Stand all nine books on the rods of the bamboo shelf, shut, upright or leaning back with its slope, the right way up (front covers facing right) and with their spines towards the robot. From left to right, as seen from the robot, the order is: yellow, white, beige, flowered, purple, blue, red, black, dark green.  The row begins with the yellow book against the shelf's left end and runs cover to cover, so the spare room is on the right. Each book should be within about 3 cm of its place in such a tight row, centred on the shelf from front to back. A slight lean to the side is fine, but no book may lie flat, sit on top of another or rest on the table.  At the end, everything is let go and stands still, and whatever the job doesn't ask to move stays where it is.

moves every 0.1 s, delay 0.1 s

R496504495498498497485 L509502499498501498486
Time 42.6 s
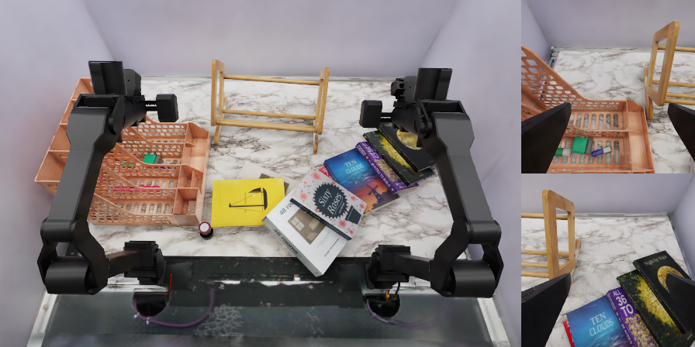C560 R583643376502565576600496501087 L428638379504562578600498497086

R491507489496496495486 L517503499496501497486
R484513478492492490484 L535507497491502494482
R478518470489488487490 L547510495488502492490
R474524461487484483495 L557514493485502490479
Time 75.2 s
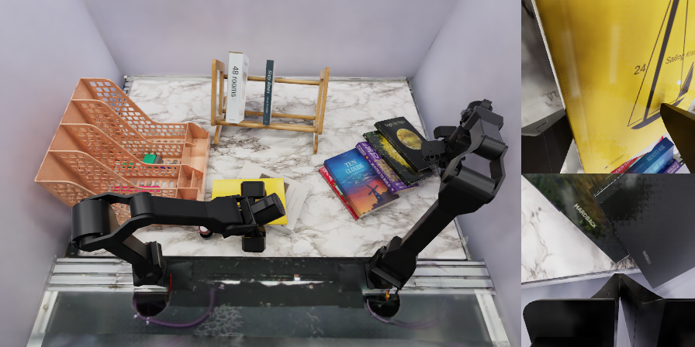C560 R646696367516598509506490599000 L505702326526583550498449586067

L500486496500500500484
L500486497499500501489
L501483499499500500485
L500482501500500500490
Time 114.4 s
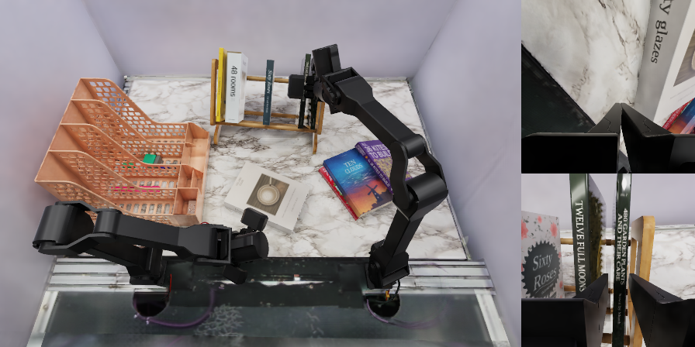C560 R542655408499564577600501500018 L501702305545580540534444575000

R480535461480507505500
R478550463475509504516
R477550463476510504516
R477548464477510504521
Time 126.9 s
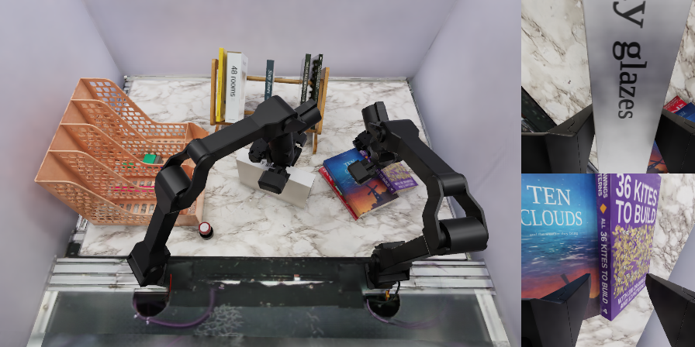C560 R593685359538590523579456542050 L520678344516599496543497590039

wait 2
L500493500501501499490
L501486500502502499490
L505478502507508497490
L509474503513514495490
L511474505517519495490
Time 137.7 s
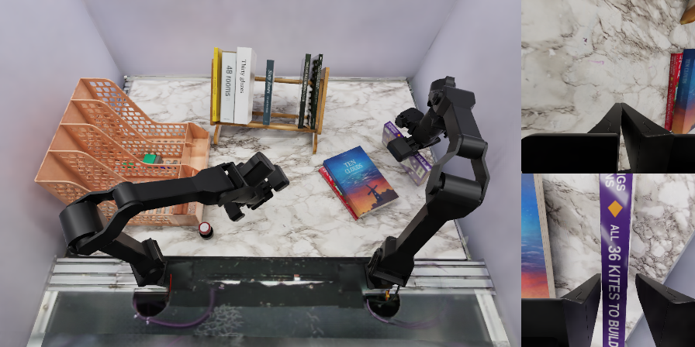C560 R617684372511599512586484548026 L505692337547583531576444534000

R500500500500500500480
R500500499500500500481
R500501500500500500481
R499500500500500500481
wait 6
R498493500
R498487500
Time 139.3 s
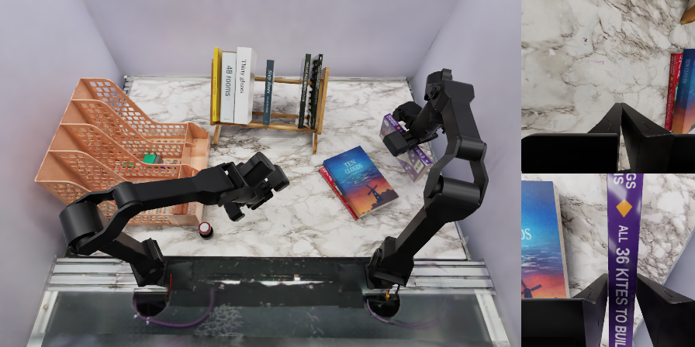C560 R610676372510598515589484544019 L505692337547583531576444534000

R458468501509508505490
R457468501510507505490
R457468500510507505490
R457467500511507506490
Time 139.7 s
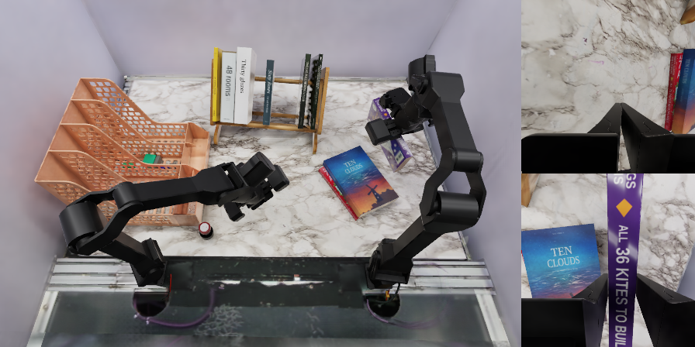C560 R593664373506596527593484533019 L505692337547583531576444534000

R456467500511506507490
R456468500511506507490
R456469501511506507490
R455470501512506508490
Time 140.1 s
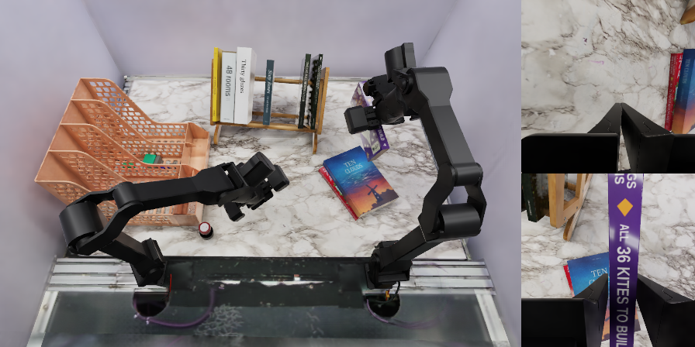C560 R575652374501591540597488523019 L505692337547583531576444534000

R455471502512506509490
R454473503511505509490
R460478504510504508490
R467483504508503507490
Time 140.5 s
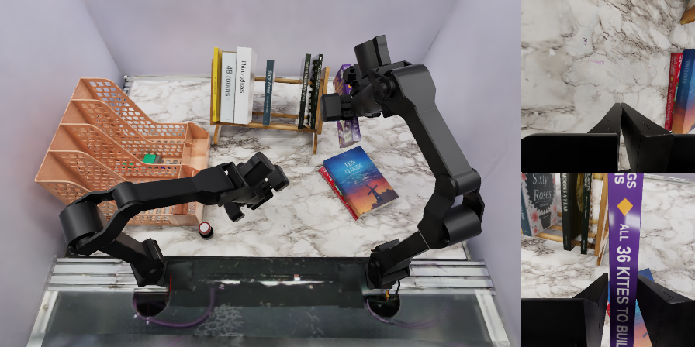C560 R556642375495584554599496515018 L505692337547583531576444534000

R483491503504502504490
R494496502
R501498501
R501498501
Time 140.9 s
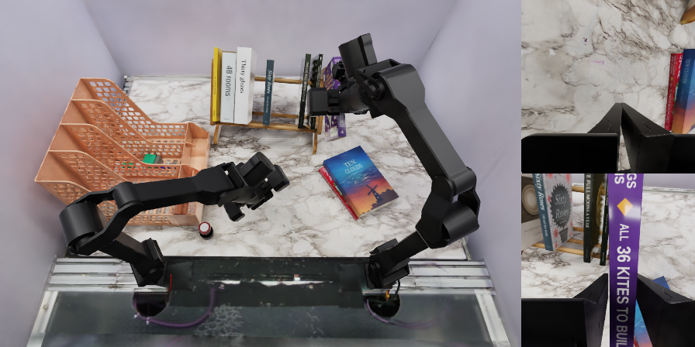C560 R550639376493581558599500512018 L505692337547583531576444534000

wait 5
R495498502502500501490
R489498504503499502490
R478496507504499504490
R471494509505499505490
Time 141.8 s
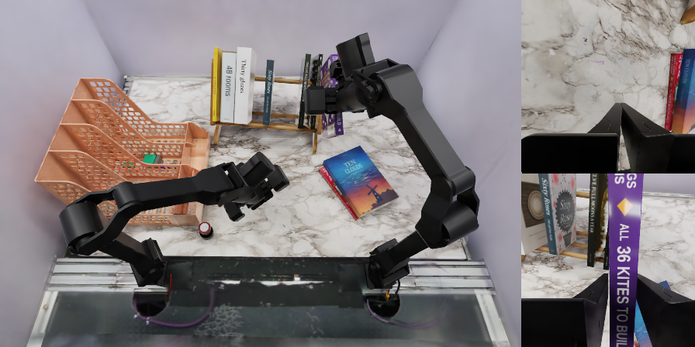C560 R548638377492579560599500513018 L505692337547583531576444534000

R464498515506499506490
R462502519507499506490
R464509523506501505490
R467514526504502504490
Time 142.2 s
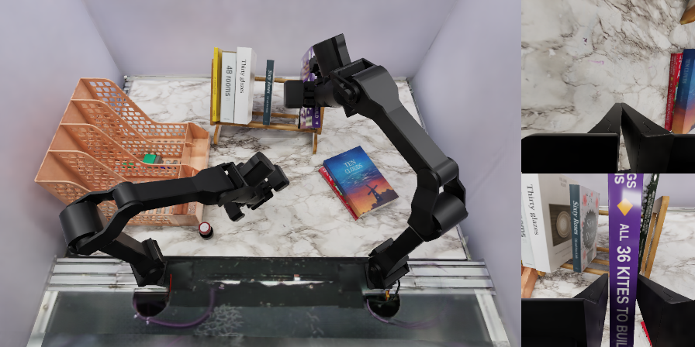C560 R533638384485572567599506515018 L505692337547583531576444534000

R473520528503502502490
R477523529503503501490
R482527530503504500490
R486530530503505500490
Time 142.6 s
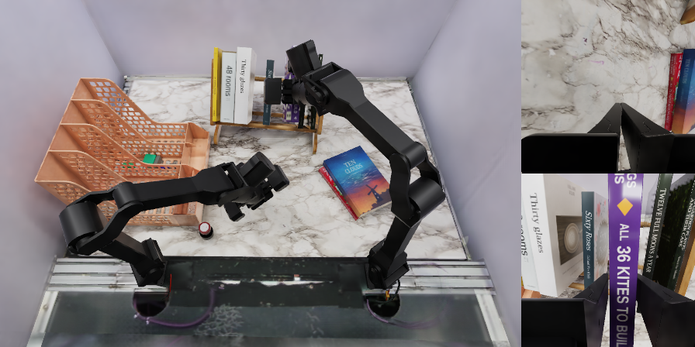C560 R523645394486569571599508512018 L505692337547583531576444534000

R489532529502505500490
R490533528501505499490
R493531525501505499490
R494529522502505499490
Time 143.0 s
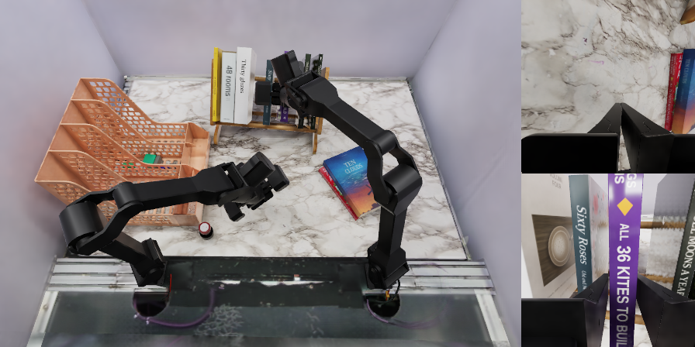C560 R518660407492567574600506505018 L505692337547583531576444534000

R496524518502504499490
R497521515501503499490
R490511508500501501490
R482502504500499502490
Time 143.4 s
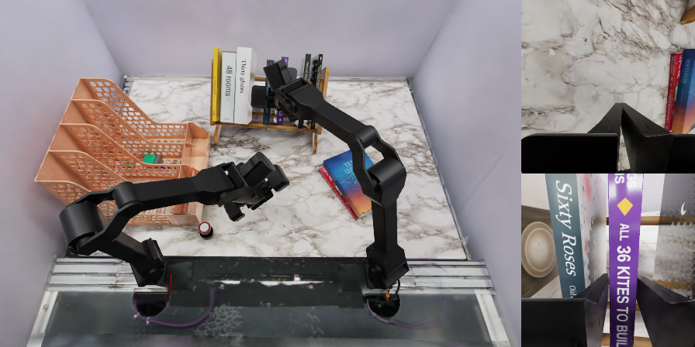C560 R516670414497566575600505500018 L505692337547583531576444534000

R478499502500497503490
R477499501501497503490
R479500501500498503490
R479500501500498502490
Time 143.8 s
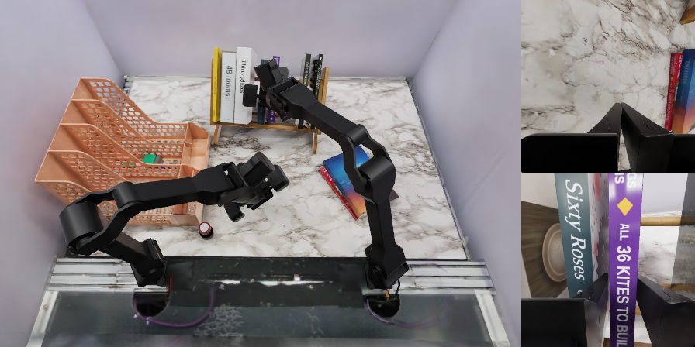C560 R509670415493565576600508502018 L505692337547583531576444534000

R483500501
R487500500
R491503500
R495507500
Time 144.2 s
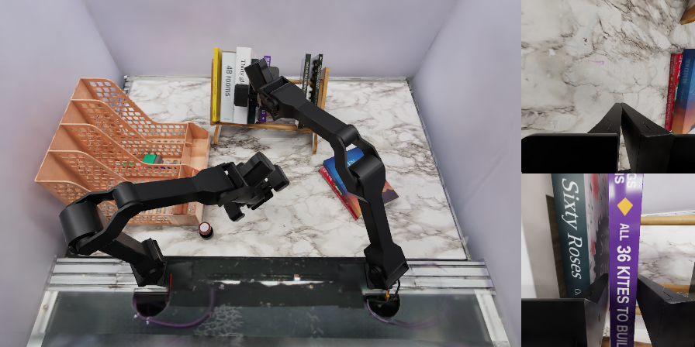C560 R503671416492565575600508504018 L505692337547583531576444534000

R497505500500499501514
R498503499500499501510
R498503499499500501509
R498502499
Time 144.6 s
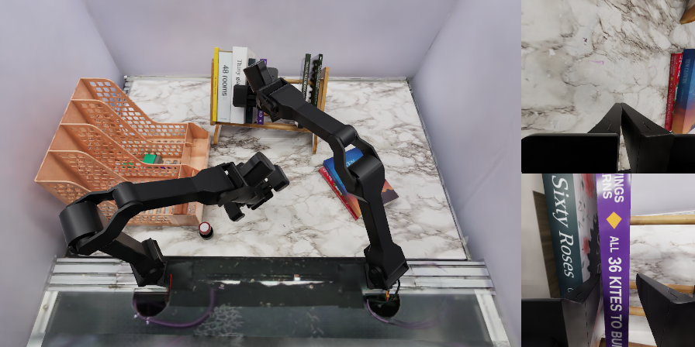C560 R502671416490564576599510504028 L505692337547583531576444534000

hold
hold
R499502500
R500502500
hold
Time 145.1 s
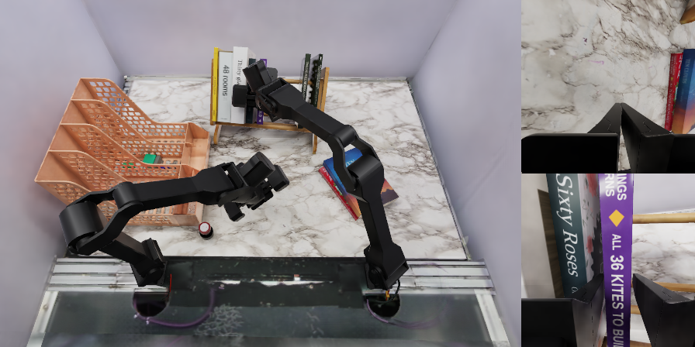C560 R502671416490565576599510504025 L505692337547583531576444534000

hold
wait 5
R501496494
R500490486
R503484472
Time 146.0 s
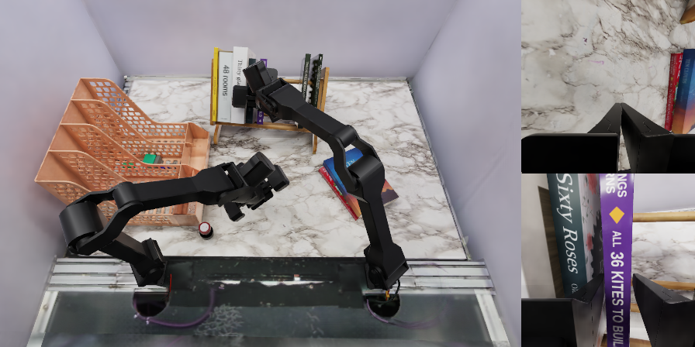C560 R502671415490565575599510504025 L505692337547583531576444534000

R507479462498501500500
R525496460489506501500
R541512461481511503500
R550523464477513504515
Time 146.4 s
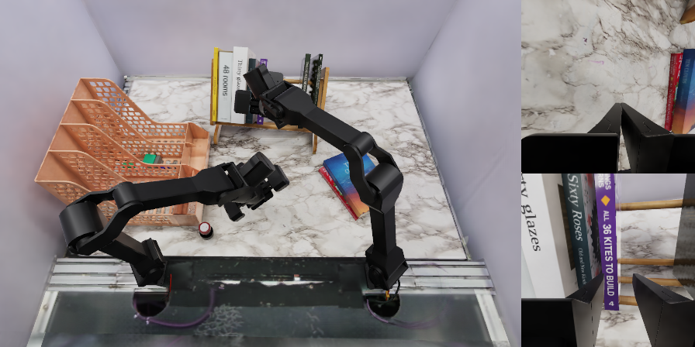C560 R507665400493571570599511498026 L505692337547583531576444534000

R550524465477514504515
R551523468478515504519
R552523470478515504512
R555523475478516504521
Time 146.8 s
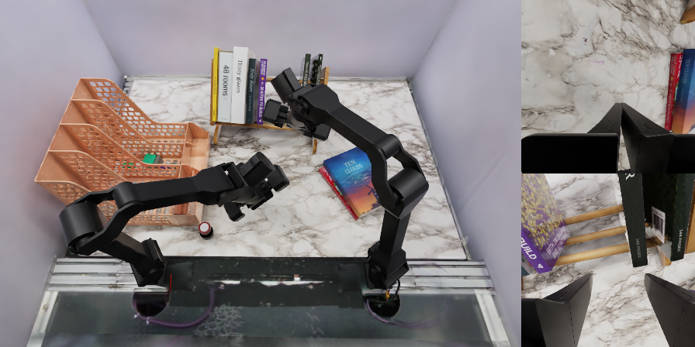C560 R528673387500589546596513474052 L505692337547583531576444534000

R556523479479517504512
R558522485481517505521
R559521489482518506512
R560520493484518506506
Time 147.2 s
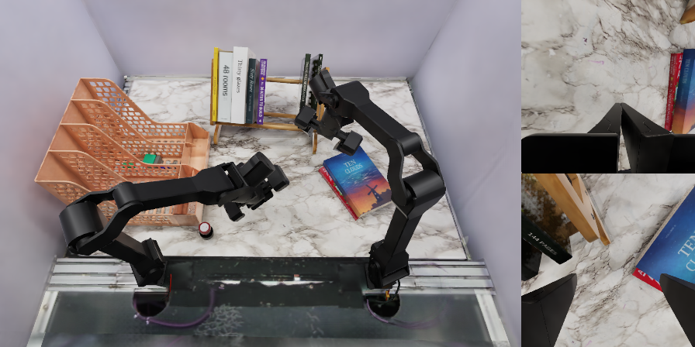C560 R550681380502598519585509448081 L505692337547583531576444534000

R559520494485518506500
R559520495487517506500
R559519494488518507500
R559518494489518507500
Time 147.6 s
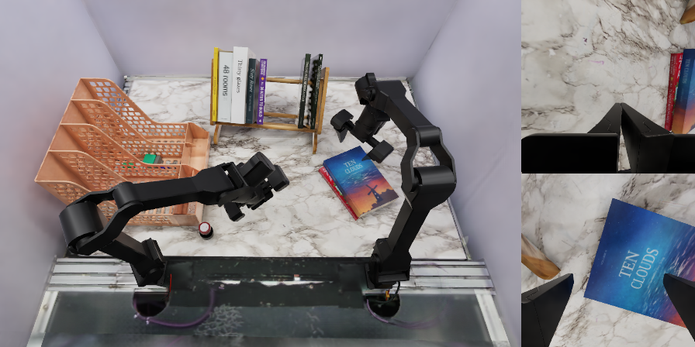C560 R574688378495600500569504427082 L505692337547583531576444534000

R559518494490518507500
R550515495493515506500
R540512495495512506500
R520506497497506503500
